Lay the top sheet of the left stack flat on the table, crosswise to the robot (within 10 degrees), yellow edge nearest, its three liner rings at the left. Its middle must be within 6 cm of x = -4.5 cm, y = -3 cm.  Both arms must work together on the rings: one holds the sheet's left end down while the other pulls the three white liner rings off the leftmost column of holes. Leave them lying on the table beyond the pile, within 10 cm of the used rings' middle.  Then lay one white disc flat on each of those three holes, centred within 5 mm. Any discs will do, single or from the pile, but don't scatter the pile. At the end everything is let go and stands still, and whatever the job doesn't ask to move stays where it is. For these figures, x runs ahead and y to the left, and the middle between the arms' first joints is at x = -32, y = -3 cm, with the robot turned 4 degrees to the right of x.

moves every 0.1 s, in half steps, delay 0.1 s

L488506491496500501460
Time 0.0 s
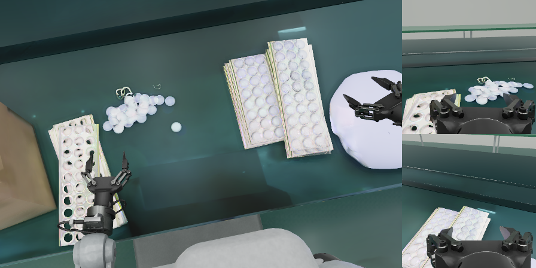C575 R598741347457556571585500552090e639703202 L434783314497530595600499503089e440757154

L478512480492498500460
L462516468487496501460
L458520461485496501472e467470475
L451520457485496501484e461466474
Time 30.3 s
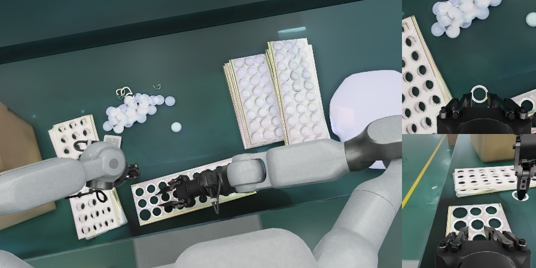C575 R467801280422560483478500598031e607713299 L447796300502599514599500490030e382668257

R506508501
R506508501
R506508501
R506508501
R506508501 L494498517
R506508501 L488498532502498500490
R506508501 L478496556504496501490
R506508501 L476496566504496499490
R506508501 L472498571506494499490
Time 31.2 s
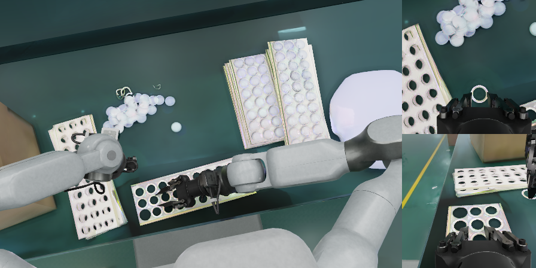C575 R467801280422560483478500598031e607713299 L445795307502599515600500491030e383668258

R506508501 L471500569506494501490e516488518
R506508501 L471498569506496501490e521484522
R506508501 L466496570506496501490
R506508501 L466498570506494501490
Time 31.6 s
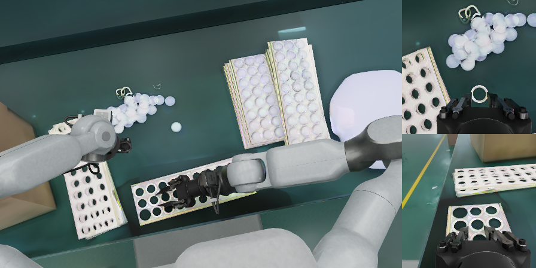C575 R467801280422560483478500598031e607713299 L440795321502598519600500493030e386667261

R506508501 L470500571504494501490
R506508501 L473498570504496501490
R506508501 L470498571506496501490e525490525
R506508501 L471498569506494499490e528488527
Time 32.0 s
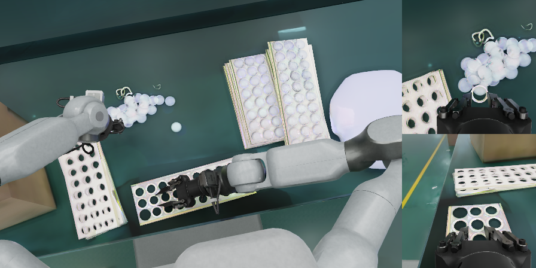C575 R467801280422560483478500598031e607713299 L435794334501597522600500496030e388667264

R506508501 L465498570506494501490
R506508501 L464496572506494501490
R506508501 L469500569504496501490
R506508501 L471498569504496501490e530502530
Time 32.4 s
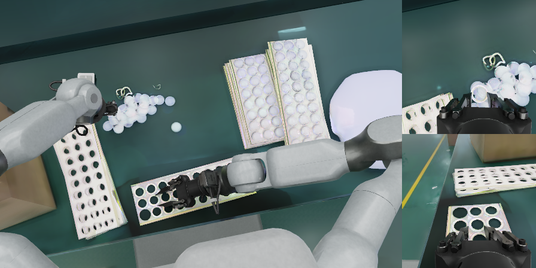C575 R467801280422560483478500598031e607713299 L430794348500597526600500500030e393666269

R506508501 L471498567506494501490e534498531
R506508501 L476500541
R506508501 L480512532
R506508501 L485524529500498500490
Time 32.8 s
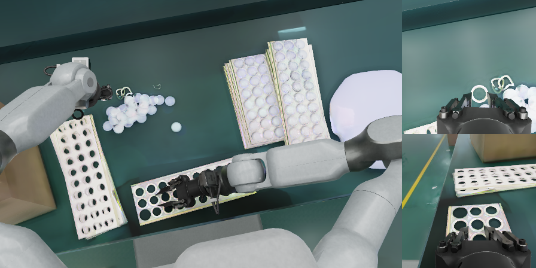C575 R467801280422560483478500598031e607713299 L426793359499596529600500502030e398667274

R506508501 L482522531502496500490
R506508501 L487514521e522500518
R506508501 L495516513e525494516
R506508501 L492518506
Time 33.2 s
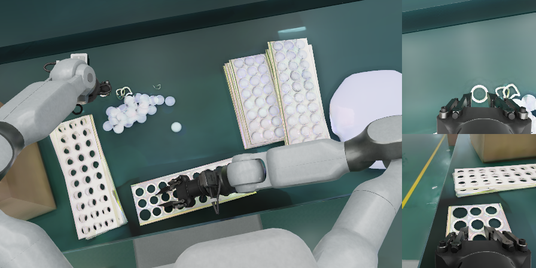C575 R467801280422560483478500598031e607713299 L424797364499596529600500503030e401669278

R506508501 L491518504
R506508501 L496520501
R506508501 L497516503
R506508501 L495516503e514500510
